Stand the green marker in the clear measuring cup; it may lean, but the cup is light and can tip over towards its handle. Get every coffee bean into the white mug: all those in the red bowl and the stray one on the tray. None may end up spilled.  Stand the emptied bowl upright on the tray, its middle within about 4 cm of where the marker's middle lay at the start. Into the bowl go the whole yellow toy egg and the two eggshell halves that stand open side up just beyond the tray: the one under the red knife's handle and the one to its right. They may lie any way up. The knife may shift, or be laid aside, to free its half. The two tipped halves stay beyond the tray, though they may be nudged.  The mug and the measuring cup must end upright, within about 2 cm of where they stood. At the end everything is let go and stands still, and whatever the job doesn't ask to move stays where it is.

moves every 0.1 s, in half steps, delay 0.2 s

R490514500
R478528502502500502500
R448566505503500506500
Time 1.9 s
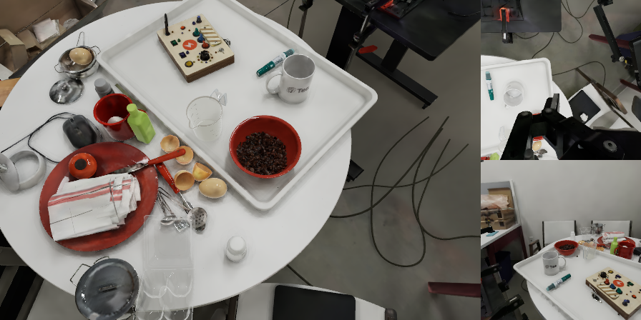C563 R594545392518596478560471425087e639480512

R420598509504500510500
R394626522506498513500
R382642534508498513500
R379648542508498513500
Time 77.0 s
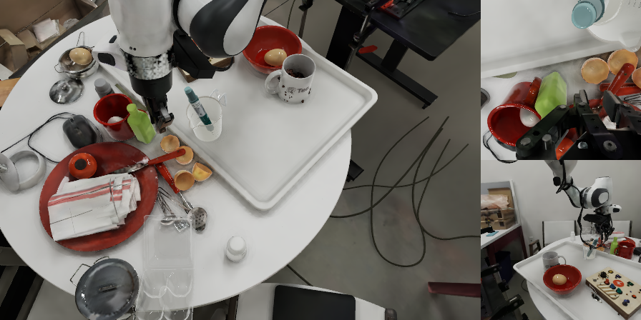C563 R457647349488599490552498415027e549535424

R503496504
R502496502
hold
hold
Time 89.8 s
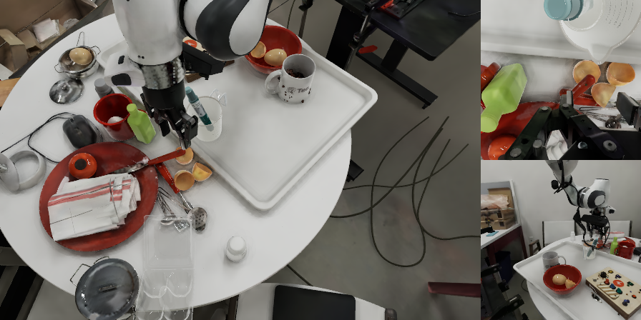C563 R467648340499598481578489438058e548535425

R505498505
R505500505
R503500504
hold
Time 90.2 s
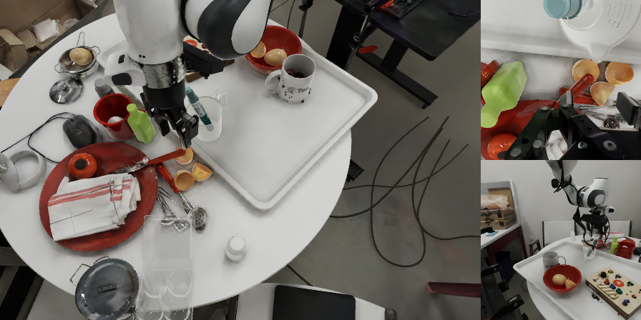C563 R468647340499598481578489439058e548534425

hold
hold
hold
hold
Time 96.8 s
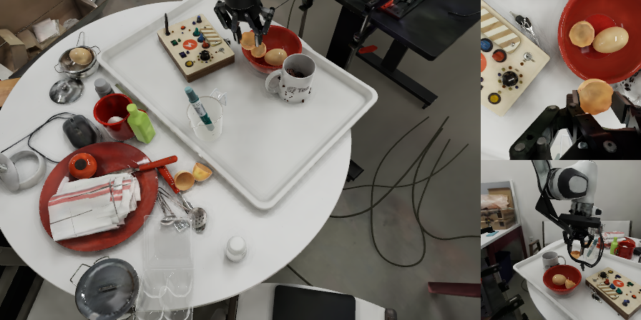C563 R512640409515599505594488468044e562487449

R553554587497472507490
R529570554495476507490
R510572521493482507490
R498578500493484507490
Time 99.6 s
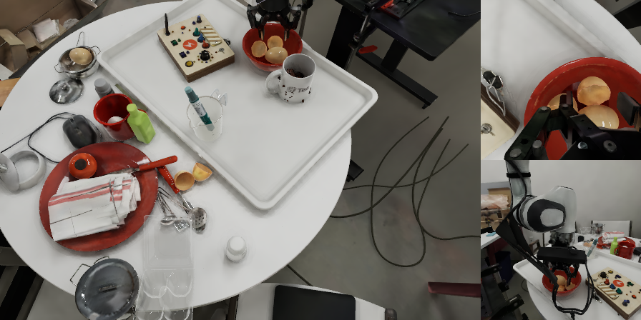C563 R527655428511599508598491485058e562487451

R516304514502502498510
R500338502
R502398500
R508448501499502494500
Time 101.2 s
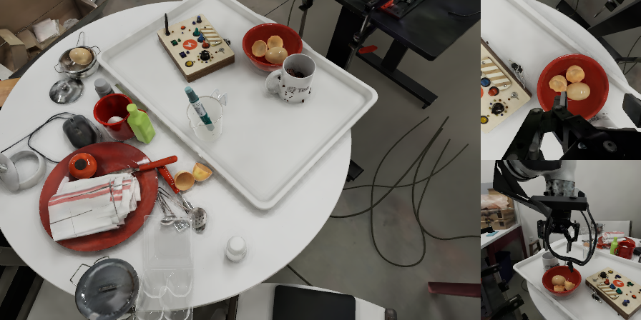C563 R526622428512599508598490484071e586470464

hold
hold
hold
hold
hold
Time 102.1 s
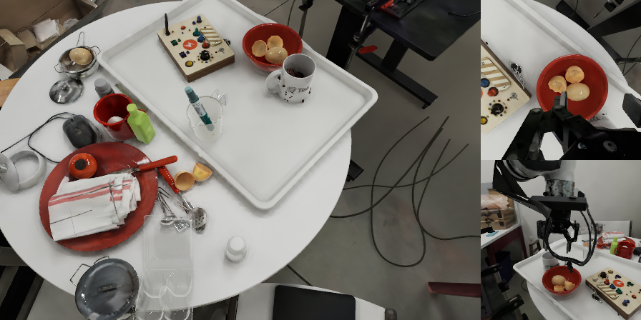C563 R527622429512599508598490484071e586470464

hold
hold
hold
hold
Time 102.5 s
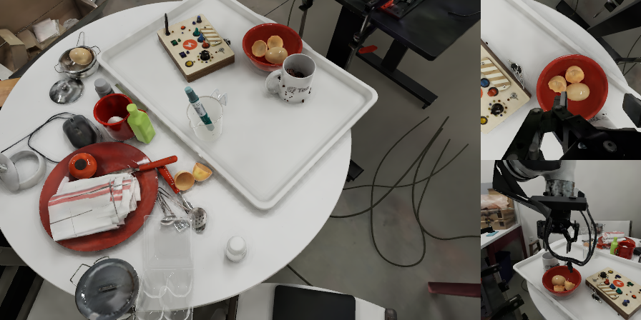C563 R527622429512599508598490484071e586470464

hold
hold
hold
hold
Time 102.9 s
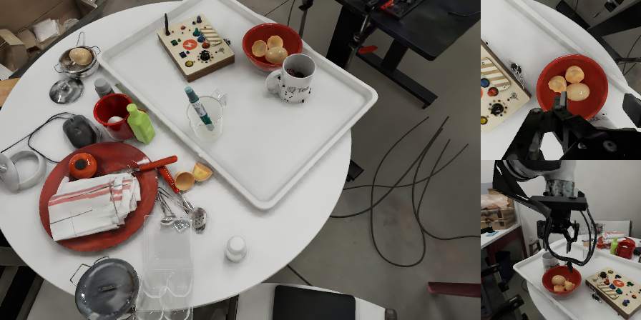C563 R527622429512599508598490484071e586470464

done
